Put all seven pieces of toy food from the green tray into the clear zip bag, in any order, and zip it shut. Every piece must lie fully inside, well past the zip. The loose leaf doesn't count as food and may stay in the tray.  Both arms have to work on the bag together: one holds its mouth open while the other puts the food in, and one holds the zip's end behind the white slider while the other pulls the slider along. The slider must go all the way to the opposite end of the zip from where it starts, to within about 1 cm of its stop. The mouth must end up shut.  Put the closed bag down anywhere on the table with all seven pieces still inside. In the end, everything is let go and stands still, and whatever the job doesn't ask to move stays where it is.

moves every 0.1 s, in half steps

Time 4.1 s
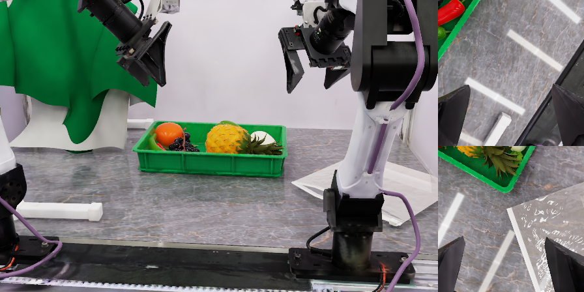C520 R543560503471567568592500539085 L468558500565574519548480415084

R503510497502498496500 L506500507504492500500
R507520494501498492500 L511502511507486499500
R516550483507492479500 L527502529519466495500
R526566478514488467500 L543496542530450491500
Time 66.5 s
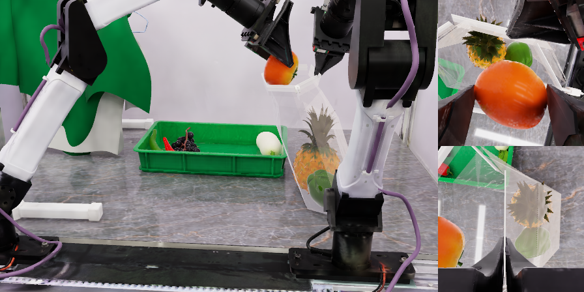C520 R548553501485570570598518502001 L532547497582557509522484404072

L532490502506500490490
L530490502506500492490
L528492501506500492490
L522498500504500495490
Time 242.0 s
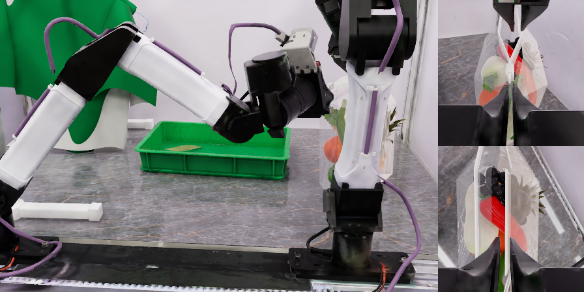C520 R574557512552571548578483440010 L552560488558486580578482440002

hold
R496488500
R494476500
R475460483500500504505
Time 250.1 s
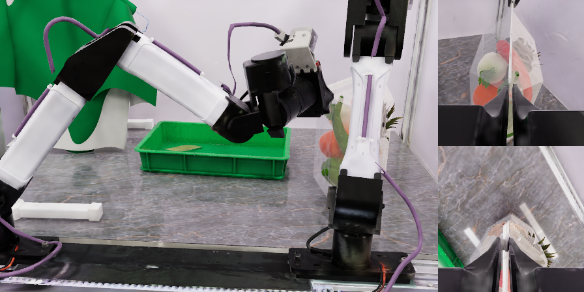C520 R592558538534581547579503439008 L552560488558485580578482440002

R517498531505498498493 L503502499
R513498525507498499493 L503502497
R513498525507498499493 L503502499
R513498525507498499493 L503502497
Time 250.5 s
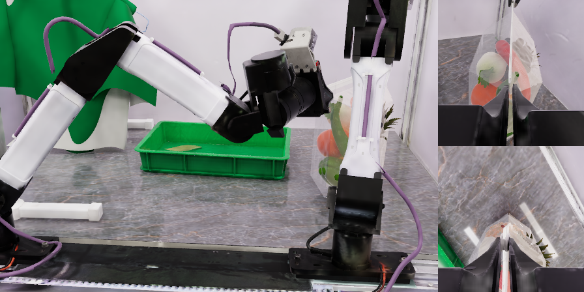C520 R592558538533581547579503439008 L552560488558485580578482440002

R513498525507500499493
R514498523507500499493 L503502499
R513498521508500497493 L503502497
R514496519506500496493 L504502495
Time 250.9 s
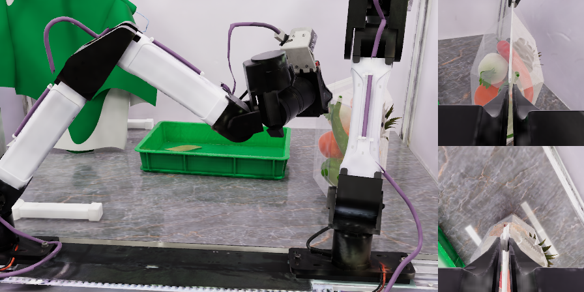C520 R592558539532582547580504440008 L552560489558486580578482440002

R513494516506502496493 L503500493
R513494516507502494493 L503500493
R514492514507502494493 L503500493
R512492512507502494493 L504498491
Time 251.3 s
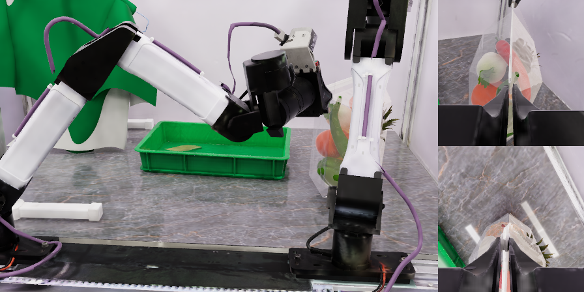C520 R592559539531582547580504440008 L552560490558486580578483440002

R512492514507502494493 L504498491
R512492512507502494493 L504498491
R512492512507502494493 L504498491
R512492514507502494493 L504498491
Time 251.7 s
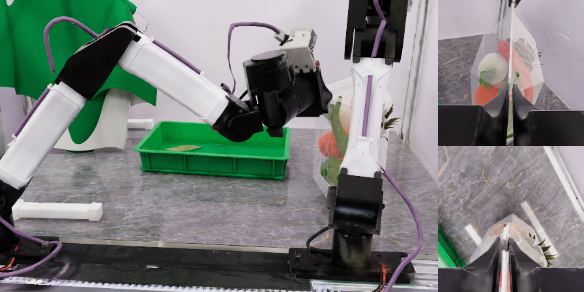C520 R592559539531582547580504440008 L552560490558486580578482440002

R512492512507502494493 L503498493
R512492514507502494493 L503498493
R512492512507502494493 L504498491
R512492514507502494493 L504498491
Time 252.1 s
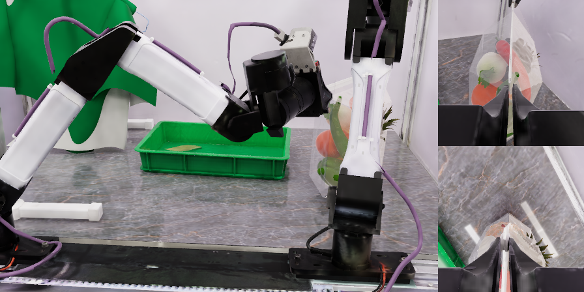C520 R592559539531582547580504440008 L552560490558486580578482440002

R512492514507502494493 L504498491
R512492514507502494493 L503498493
R512492512507502494493 L504498491
R512492514507504494493 L504498491
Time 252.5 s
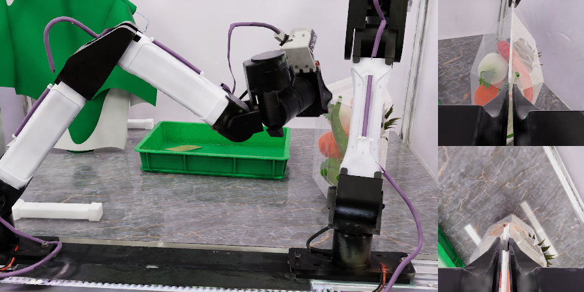C520 R592559539531582547580504441008 L552560490558486580578482440002

R512492514509504495493 L504498491
R512492514509504495493 L504498491
R512492514509504495493 L504498491
R512492514506502496493 L503498493
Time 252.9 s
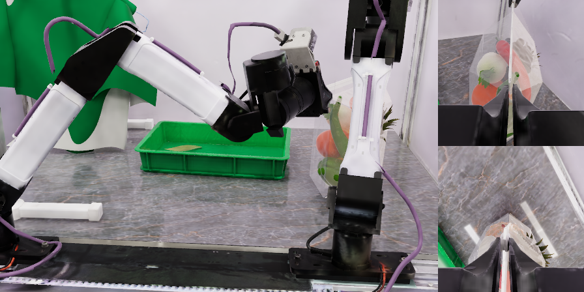C520 R592559539531582547580504441008 L552560490558486580578482440002

R512492514508504497493 L503498493
R512492514509504495493 L503498493
R512492514508504497493 L503498493
R512492514508504497493 L504498491
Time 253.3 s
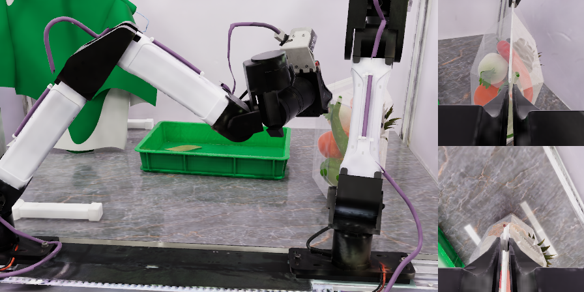C520 R592559539531582547580504441008 L552560490558486580578482440002

R512492514508504497493 L503500493
R512492514508504497493 L504498491
R512492514509504495493 L503498493
R512492514508504497493 L503498493
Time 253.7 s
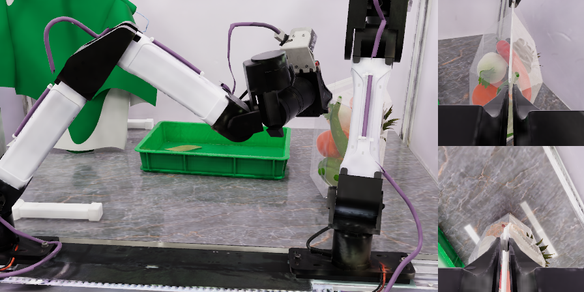C520 R592559539531582547580503441008 L552560490558486580578482440002

R512492514508504497493 L503498493
R512492514508504497493 L504498491
R510492513508504497493 L504498491
R512492514508504497493 L503498493
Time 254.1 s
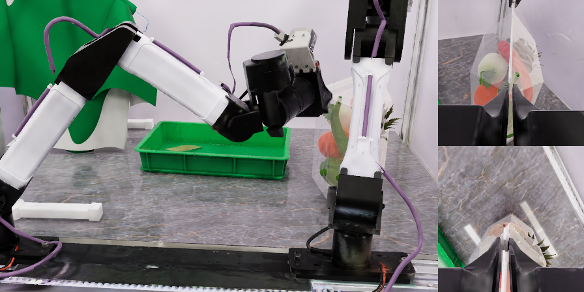C520 R592559539531582547580503441008 L552560490558486580578482440002

R512492514509504495493 L503498493
R512492514508504497493 L504498491
R512492514508504497493 L504498491
R510492513508504497493 L504498491
R510492513508504497493 L504498491
R512492514508504497493 L503498493
R512492514508504497493 L504498491
R510492513508504497493 L504498491
R510492513508504497493 L504498491
R510492513508504497493 L503498493
R510492513508504497493 L503498493
R510492513508504497493 L504498491
R510492513508504497493 L504498491
R510492513508504497493 L503498493
R510492513508504497493 L503498493
R510492513508504497493 L503498493
R510492513508504497493 L504498491
R510492513508504497493 L504498491
R510492513508504497493 L504498491
R510492513508504497493 L503498493
R510492513508504497493 L503498493
R510492513508504497493 L504498491
R510492513508504497493 L504498491
R510492513508504497493 L504498491
R510492513508504497493 L504498491
R510492513508504497493 L503498493
R510492513508504497493 L503498493
R510492513508504497493 L503498493
R510492513508504497493 L504498491
R510492513508504497493 L504498491
R510492513508504497493 L504498491
R510492513508504497493 L503498493
R510492513508504497493 L503498493
R510492513508504497493 L504498491
R510492513508504497493 L504498491
R510492513508504497493 L504498491
R510492513508502497493 L504498491
R510492513508502497493 L504498491
R510492513508504497493 L503498493
R510492513508504497493 L504498491
R510492513508504497493 L504498491
R510492513508504497493 L504498491
R510492513508504497493 L503498493
R510492513508504497493 L504498491
R510492513508504497493 L504498491
R510492513508504497493 L504498491
R510492513508504497493 L503498493
R510492513508504497493 L504498491
R501494518508504492493 L497500497497502497499
R492496520506504490493 L488504502496502494499
R480498526505504487493 L478506510493502491499
R469502533504504484493 L469508517489502489499
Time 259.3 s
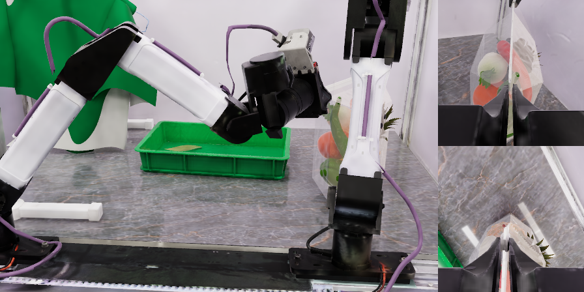C520 R591559540534581547581501441008 L551561490558485580578480441002

R460504538505502483493 L460508524488502486499
R457508536503504482493 L456508527486502486499
R458510534503506482493 L454502528487502484499
R459512535501506481493 L455504529485502483499
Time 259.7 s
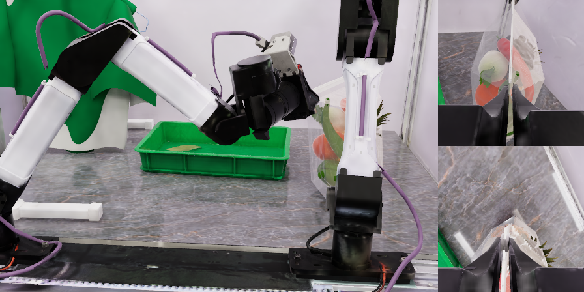C520 R585559545538578549582495443008 L545563495556486582577472442002

R459514535501508481493 L455506529485504483499
R465514531499508482493 L458506528485504483499
R476506522500508485493 L466500518488504486499
R481500514502510486493 L472496514490504487499
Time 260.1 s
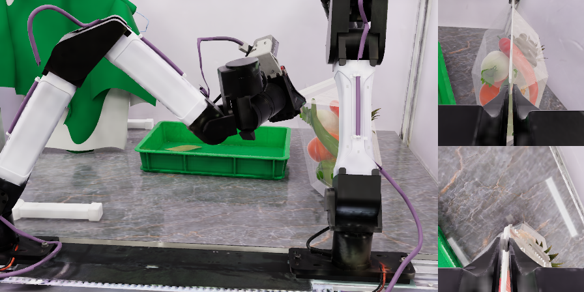C520 R578562550542576549583490444008 L540565499554488583576465445002

R489498506501510487493 L478494506492506488499
R489498506501510487493 L478494506492506488499
R486500507500510489493 L477494508494504489499
R488500508500510489493 L478494506494504489499
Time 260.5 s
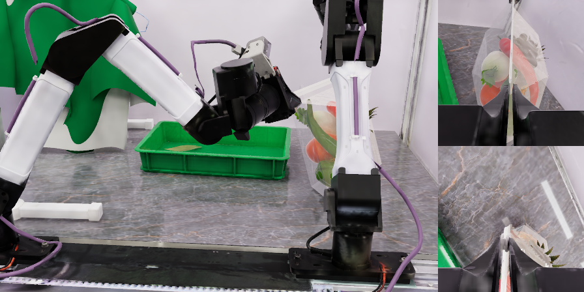C520 R577563552545575549582487445008 L538566501554488583575461446002

R490500504500510489493 L479494504494504489499
R490498502500510489493 L479494504494504489499
R494496498502510490493 L482490501495506491499
R499494497501510492493 L486490498497506492499
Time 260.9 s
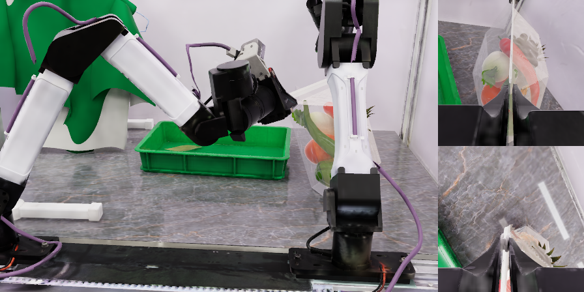C520 R574564554547574548582484445008 L536567503553488584574458447002

R502494494503512493493 L488488497497506492499
R502494494502510494493 L489488495498504495499
R502494494502510494493 L489488495498504495499
R502494494502510494493 L490488494498504495499
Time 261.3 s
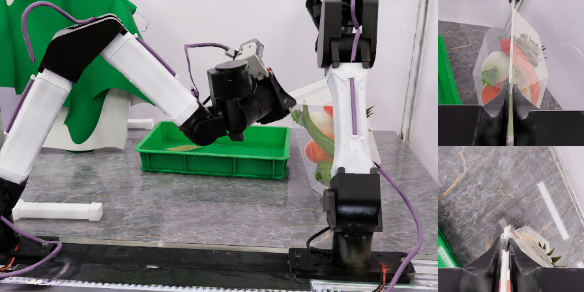C520 R574564554547574548582484445008 L536567503554488583573458447002

R502494494502510494493 L492488494498504495499
R505494493502510494493 L493488495498504495499
R505494493502510494493 L494488493498504495499
R505494493502510494493 L494488493498504495499
R505494493502510494493 L494488493
R505494493502510494493 L494488493
R505494493502510494493 L494488493
R505494493502510494493 L494488493
R504494495502510494493 L494488493
R504494495502510494493 L494488493
R504496495502510494515 L497494497
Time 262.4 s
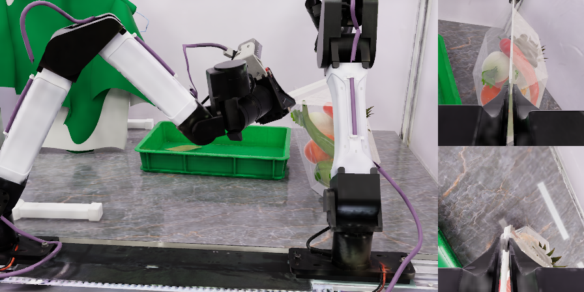C520 R574564554547574548582484445009 L535567503554488583573456447002

R503498497502510494515 L501498498
R502498496502510494517 L501498498499502497521
R494512478490504498505 L500496500502502501521
R483528463478500502500 L500496500502502501518
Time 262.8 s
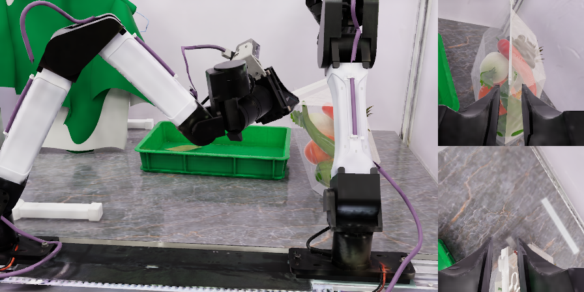C520 R577559559553565555578488438025 L535567503553488584571453448021

R479536457472498504500
R476538453472496506500
R477542451470496505500 L499502502502502505500
R482542449470496505500 L499502502502502505500
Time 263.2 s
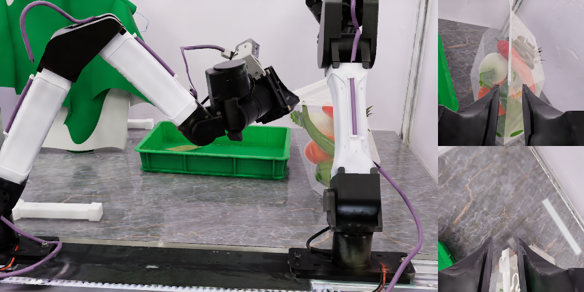C520 R578559559554564554577489437025 L535567503553488584571453448021

R485540453470496505500 L499500502502502505500
R485536457472496504500 L500502500502502505500
R486530462477496503500 L500502500502502505500
R487524473481496503500 L499504502502502505500
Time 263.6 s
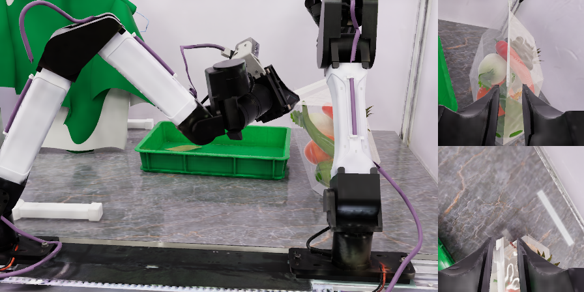C520 R576562556553569549577485439025 L535566503554487583571453447021

R491518479486496503500 L499506502
R496510488493498501500 L499508502
R500504496 L500506500
hold
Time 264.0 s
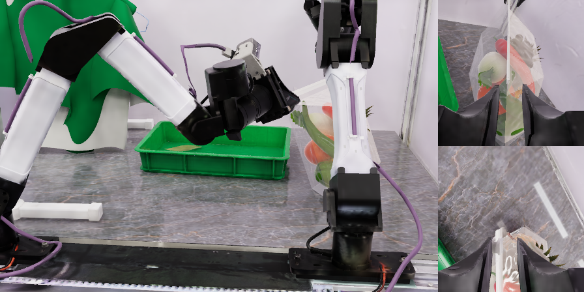C520 R575564553552572546578482440025 L535567502555488583571455446021

R502494501
R503490503
R503490503
R503490503
R503490503
R503490503
R503490503
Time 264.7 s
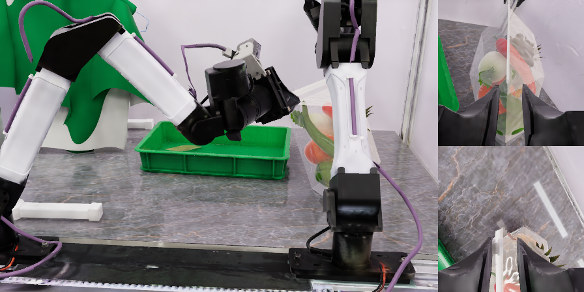C520 R575565553551572546578482440025 L535567502555488583571455446021

R502490501
R502490501
R503492499
R503492499
R503492499
R497484497 L494500493500500500505
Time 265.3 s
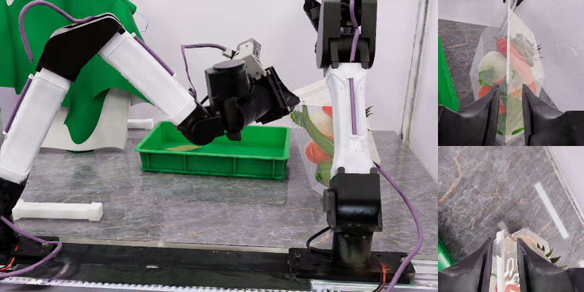C520 R575565554551572547578483440025 L535567502555488583571455446022

R492474494503500497500 L486500486500500500505
R482458490509498495507 L469496476500500500508
R473446487512498492507 L454486470502498496505
R463430480518498494508 L440474467500498494506
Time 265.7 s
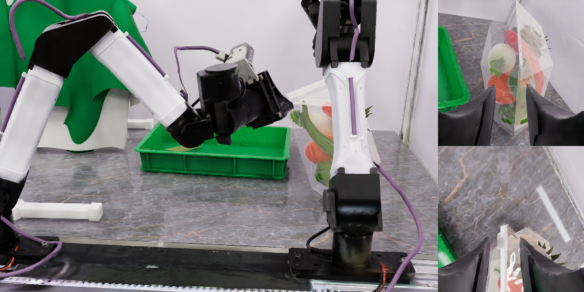C520 R573560554551570550579484441032 L530569500556491582573457446030

R461418475526500496500 L431464469502498490500
R471432477523502497500 L439466479501498492500
R481450483520504498500 L453472489501496492500
R493472497513506499500 L476482494502496494500
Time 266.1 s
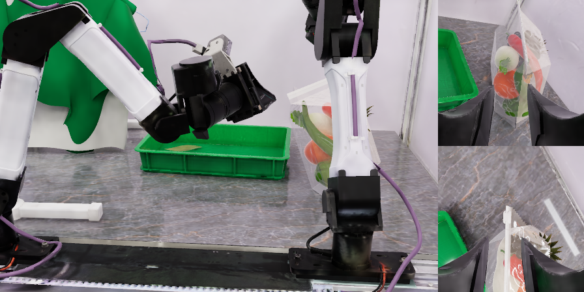C520 R567550550550564558581490442034 L521565496556489582571456446032

R498496504507506499500 L491496496
R500508506501506498500 L499504497
R500510504
R500506504
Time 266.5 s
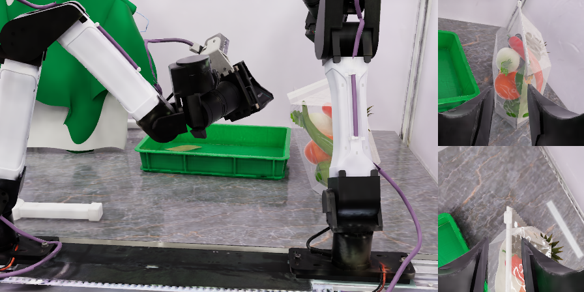C520 R567548549550563559580492441034 L520564496555488583571455446032

R500506504 L501502498
R500506504 L501504498
R500508504 L503506499
R500508504 L502508501
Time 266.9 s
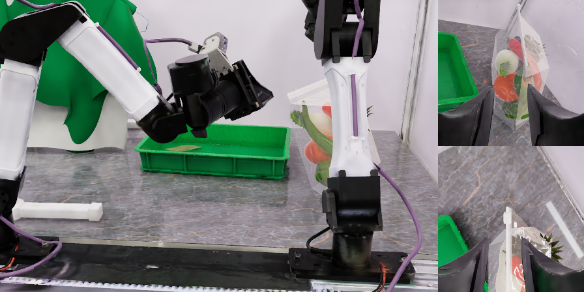C520 R567548549552562559579491440034 L520563496554487583571455446032

R500508504 L502510501
R500508504 L504510502
R498506504 L504512502
R500504500 L504512502
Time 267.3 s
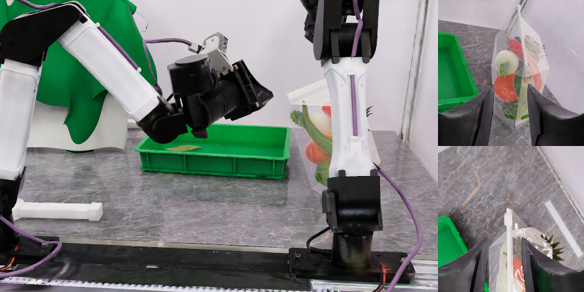C520 R567549550552562558579491439034 L520563496554487583571455447032

L502510501
L502504501
hold
hold
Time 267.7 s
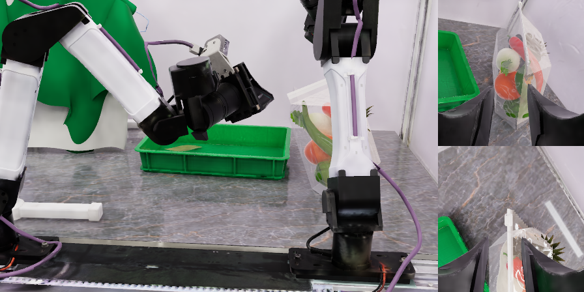C520 R567549550552562558579491439034 L520564496554488583572455447032

hold
hold
hold
hold
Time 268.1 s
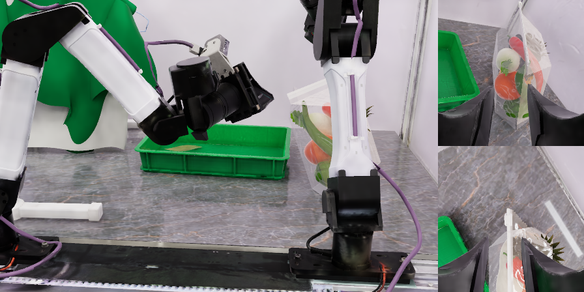C520 R567549550552562558579491439034 L520564496554488583572455447032

hold
hold
hold
hold
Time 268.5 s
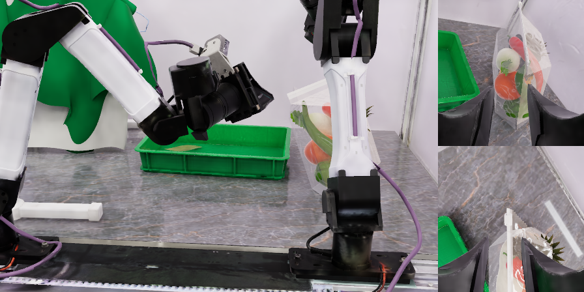C520 R567549550552563558579491439034 L520564496554488583572455447032

hold
hold
hold
hold
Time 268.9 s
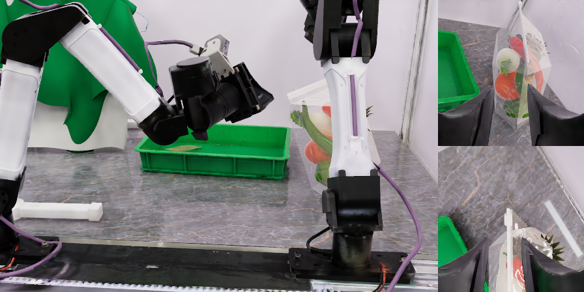C520 R567549550552563558579491439034 L520564496554488583572455447032

done
